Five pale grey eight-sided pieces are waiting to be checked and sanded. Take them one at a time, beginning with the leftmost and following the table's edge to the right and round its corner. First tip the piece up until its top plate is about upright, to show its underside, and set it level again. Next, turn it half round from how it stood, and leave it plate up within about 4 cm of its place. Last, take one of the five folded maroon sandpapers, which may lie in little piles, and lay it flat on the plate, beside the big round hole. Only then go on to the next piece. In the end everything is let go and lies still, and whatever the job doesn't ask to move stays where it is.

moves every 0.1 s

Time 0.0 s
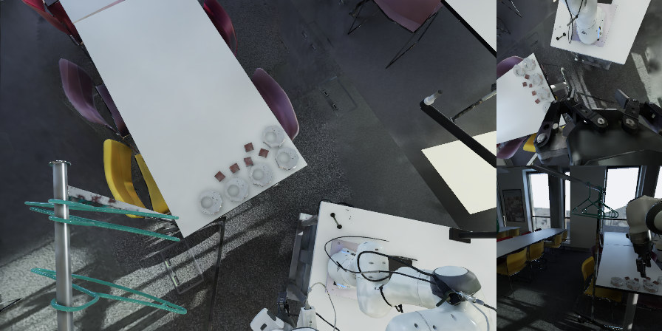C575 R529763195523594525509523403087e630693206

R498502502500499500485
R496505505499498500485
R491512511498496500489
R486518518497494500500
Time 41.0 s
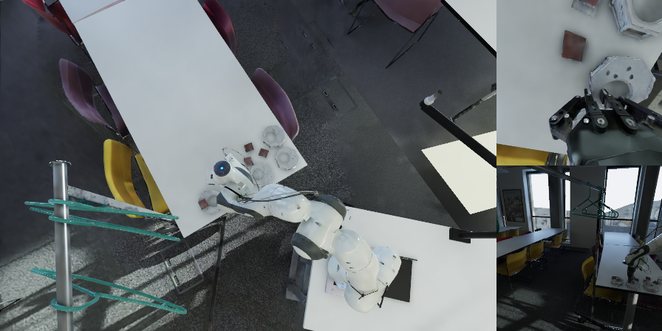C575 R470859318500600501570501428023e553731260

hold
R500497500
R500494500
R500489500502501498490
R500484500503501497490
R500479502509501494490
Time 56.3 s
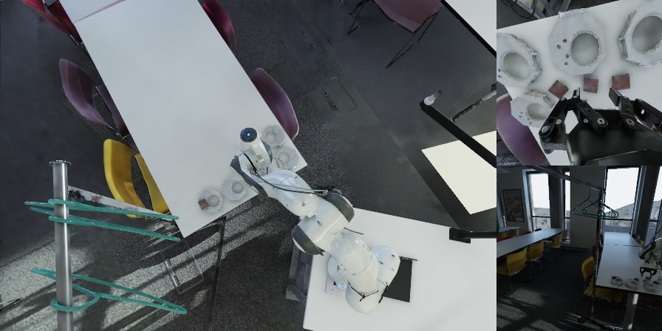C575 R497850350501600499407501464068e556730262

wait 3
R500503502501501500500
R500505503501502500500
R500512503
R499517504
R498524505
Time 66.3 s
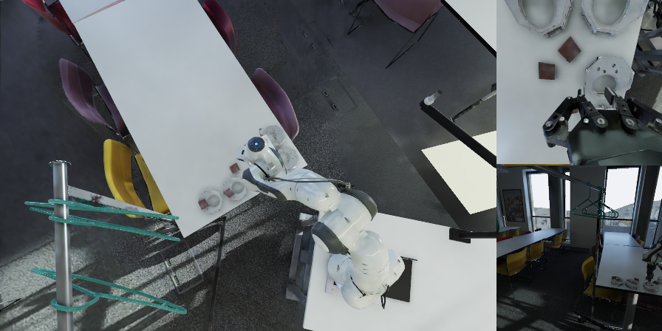C575 R505848339501600500549500413050e569718263

R497502503
hold
hold
hold
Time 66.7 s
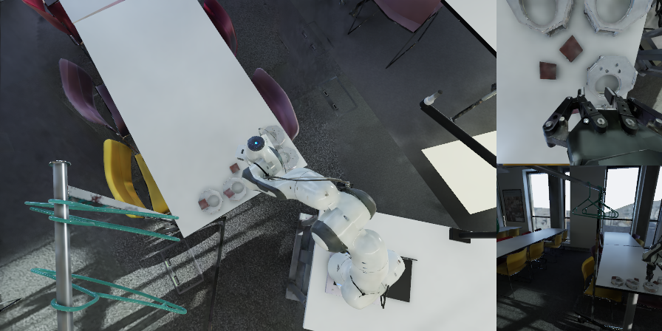C575 R504848340501600500549500413050e569719265

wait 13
R500501500
R500503500
R499509501
R499514501
R498520502
R498524502
R498525502
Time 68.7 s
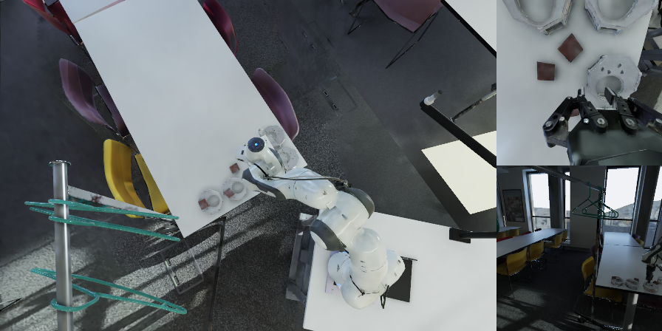C575 R504852340500600500549500413050e568721265

R498525503
R497520503
R497516504
R496511504
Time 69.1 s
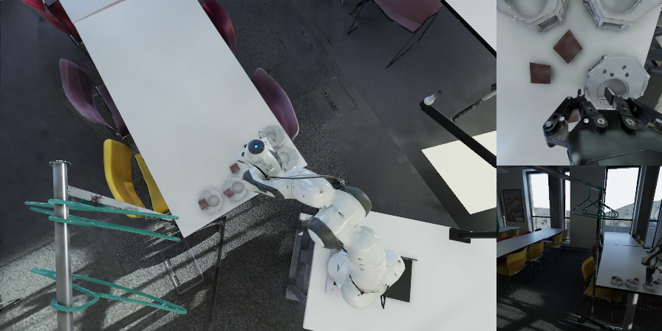C575 R505857339501600500549500413050e567723267

R496508505
R496506505
R496505505
R497504503501500500460
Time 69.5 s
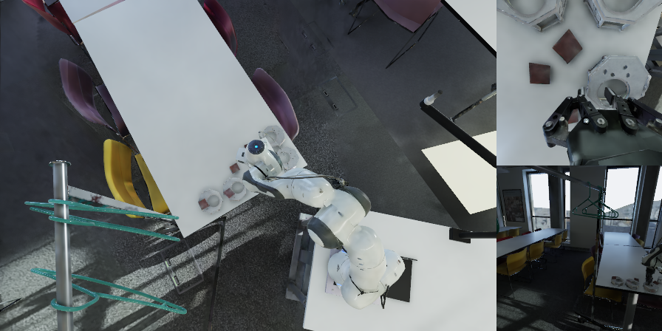C575 R505857340500600500549500413048e567723267

R498503502501500500460
R498503502500500500460
R499503501500500500463
R499503501500500500473
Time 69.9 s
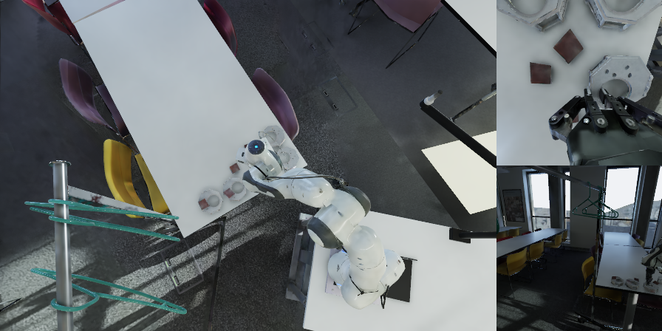C575 R504857340500600501550500413024e567724267

R499503501500500500476
R499503501500500500476
R499503501500500500476
R499503501
R499503501
R499503501
R499498501
R499493500
R499489500501500498490
R500484500503500496490
R501480500506500491490
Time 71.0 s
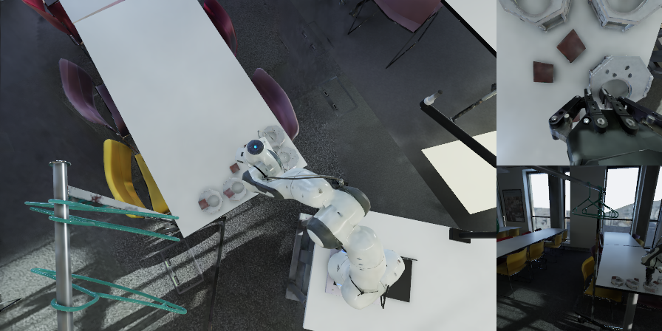C575 R504857341501600503551502414024e566724266

R503477498509501486490
R504471496513502479490
R505465495517502475490
R506461496520503471490
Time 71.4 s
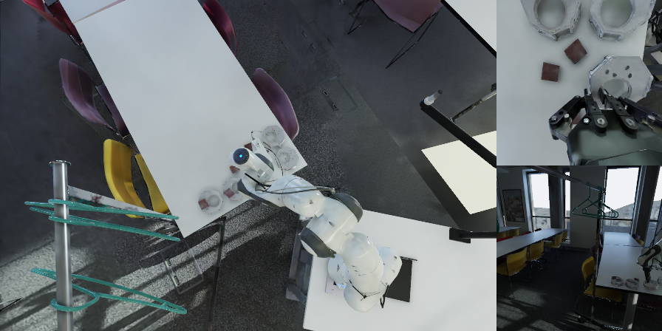C575 R503852341520597517553504415024e559724260

R507459497522503469490
R508460500524504467490
R508464503525504467490
R507469506526504467490
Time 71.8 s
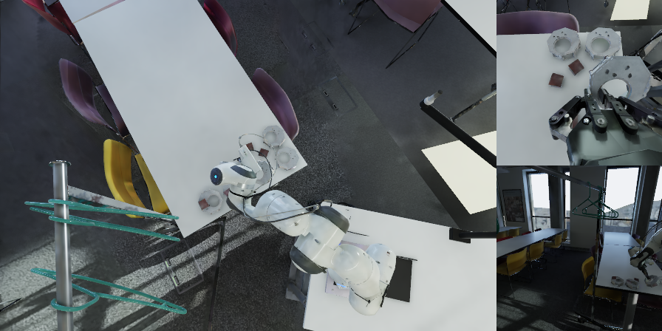C575 R505842339549579537555506416024e550726249

R506473507526504467490
R504476508527503467490
R503477508527503467490
R501479507527503468490
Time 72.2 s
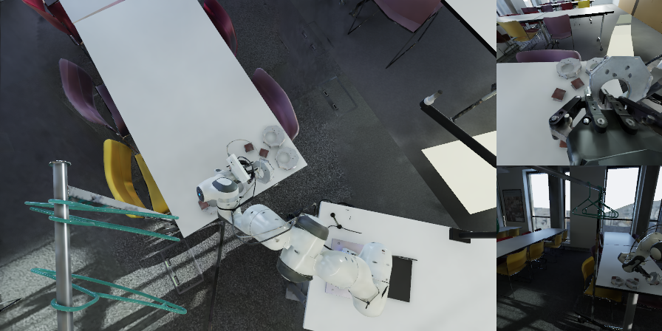C575 R506836340570548553557507418024e539739242

R500481507526503469490
R499484506523503474490
R499486505521502478490
R499488504516502484490
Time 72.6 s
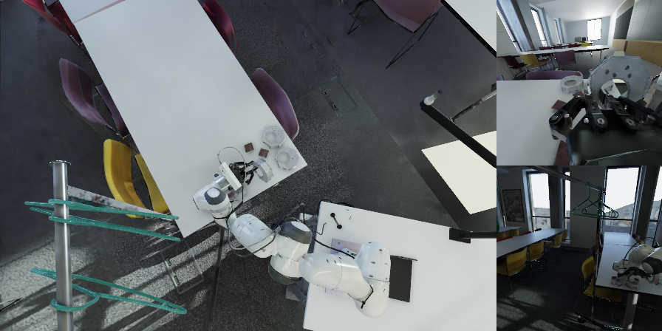C575 R506835341578517560560508420023e532757239

R499488503513503488490
R500487501508503494490
R500486500505503498490
R501486499500503503490
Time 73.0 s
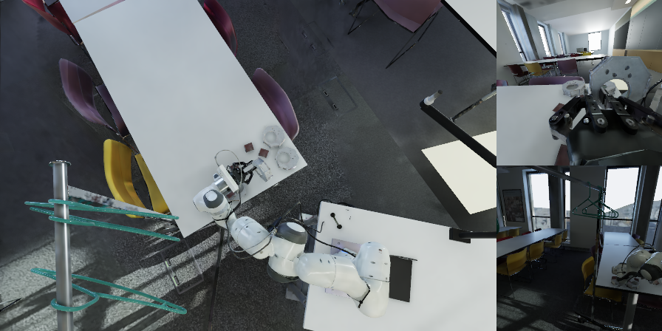C575 R505835342579507561561509421023e531764239

R502486498497504507490
R504490498491504514490
R505494497485504521490
R508499496479504527490
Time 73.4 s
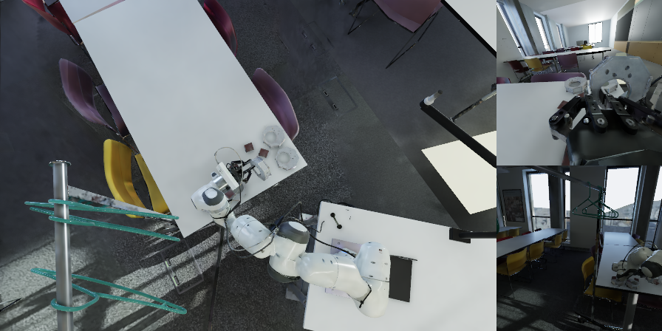C575 R503835344577519561560511421023e532759240

R511502493475504531490
R512505489473504533490
R512507486472504534490
R512510483472503534490
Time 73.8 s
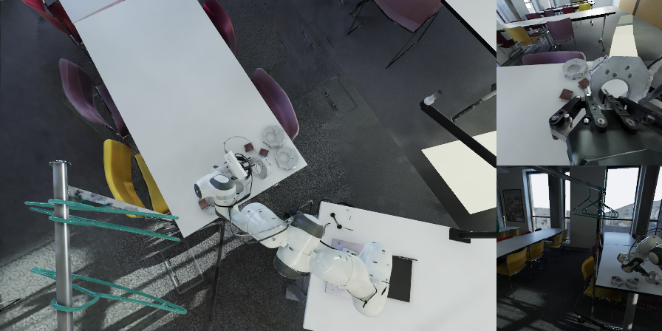C575 R503839346566555552556511418023e539742246

R511513481472503534490
R510515480473502534490
R509516480473502533490
R508516481474501532490
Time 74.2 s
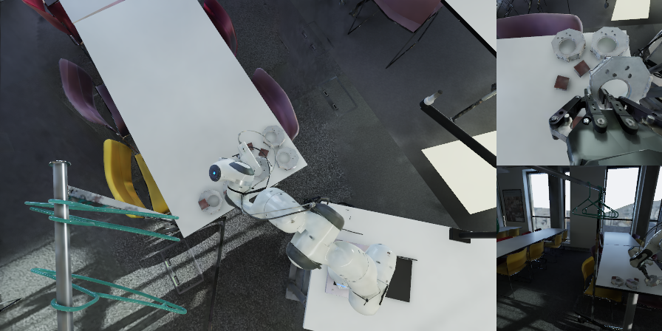C575 R503846345543584533552507415023e550729253

R506515482475501531490
R505512483478501528490
R504510484480501525490
R502506484484500522490
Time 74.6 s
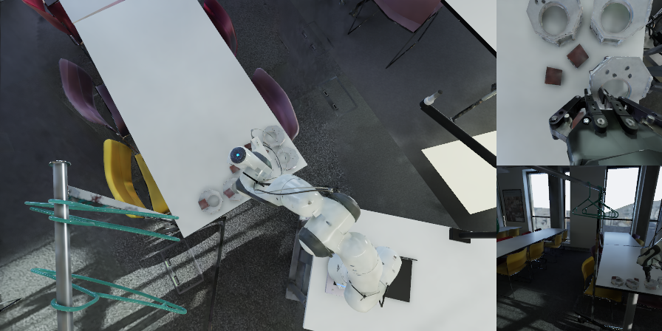C575 R504853344518597514550503414023e560725262

R501504485486500519490
R501500486489500515490
R501498487491500512490
R500497488493500508490
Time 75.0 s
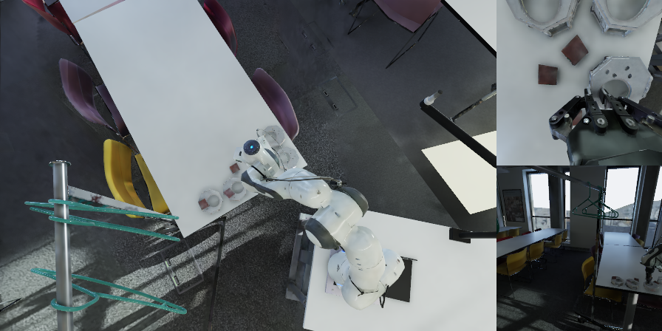C575 R504856343504600504550501413023e566725267

R500497489495500506490
R500499490497501504490
R500501491498501503490
R500501491498501503490
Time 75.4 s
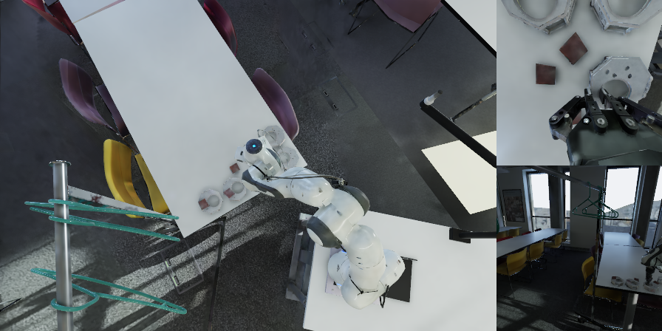C575 R504857342502600502550501413023e567725268

R500502491498501503490
R500502491498501503490
R500502491498501502490
R500502491498501502490
R500502491498501502490
R501502492498500502490
R501501492
R502501493
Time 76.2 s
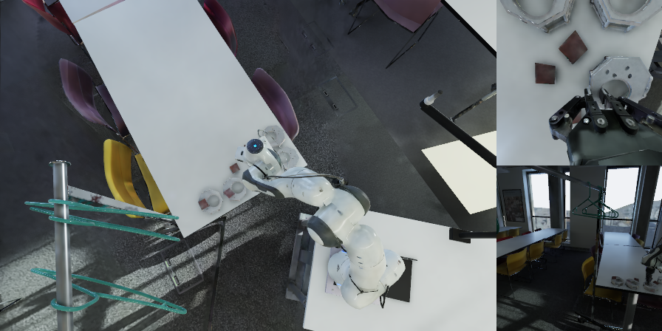C575 R504857342501600502550501413023e567725268

R502501493
R502501493
R502501493
R502498493499502501490
R503494494499503501490
R506490497499514501490
R510487500499524500490
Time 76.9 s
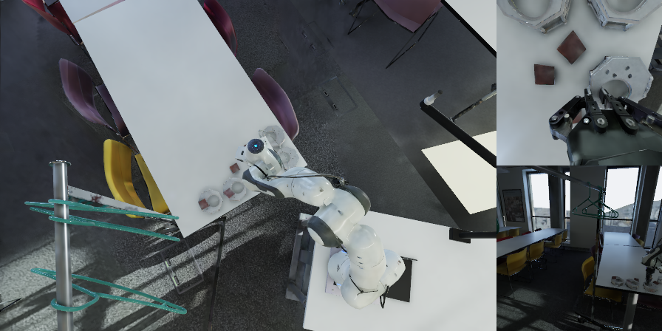C575 R504857342500600501545501411023e567724268

R518487504499541500490
R525487508499554499490
R531487507500564499490
R532487503500569498490
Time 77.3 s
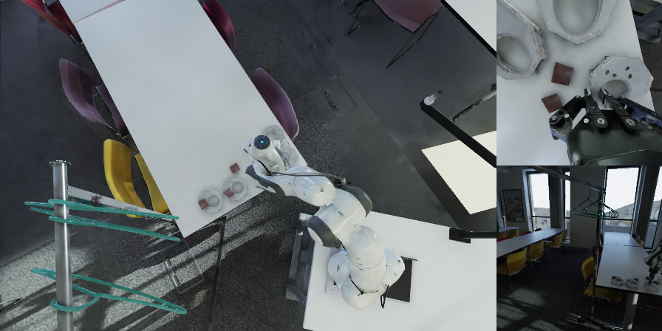C575 R510857345499600500493500400023e568723267

R532487496500572498490
R531487490500573499490
R530487483500573499490
R529487478500574499490
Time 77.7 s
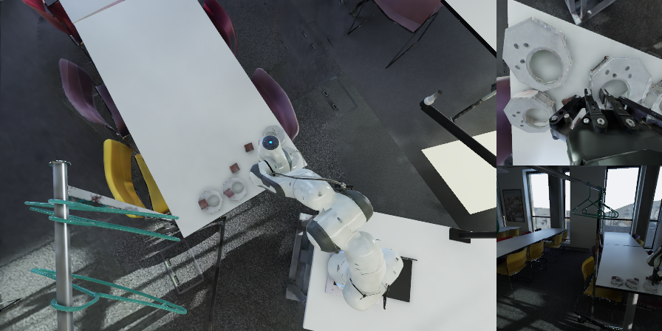C575 R519857344500600500428500431023e566721263

R525487472500574499490
R522487468500574499490
R516487465500574499490
R511487463500574500490
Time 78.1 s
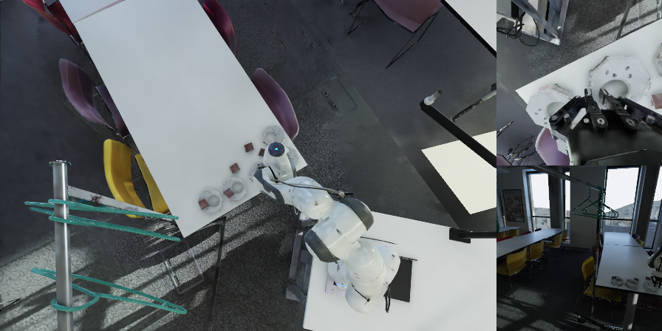C575 R525857337501600500400501499023e564717256

R505487464500571500490
R500486465500567500490
R496486470499559501490
R493487474500552501490
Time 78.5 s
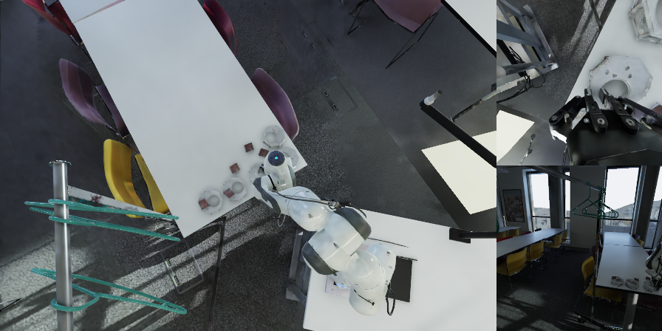C575 R525857328501600500420501560023e560714248

R493488480500542501490
R493489484500534501490
R494491489499524501490
R495493492499516502490
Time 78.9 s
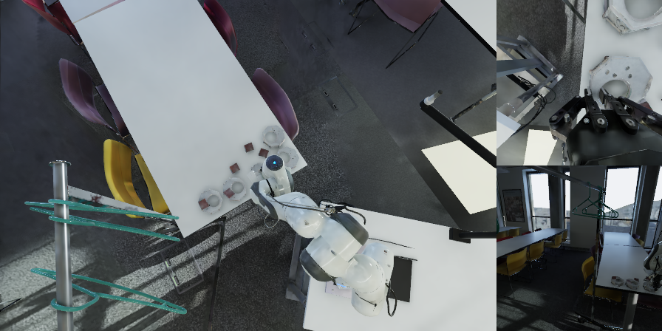C575 R524857325501600500444500583023e558714245

R497496495499509501490
R498498496499506501490
R497499497500504501490
R497500497
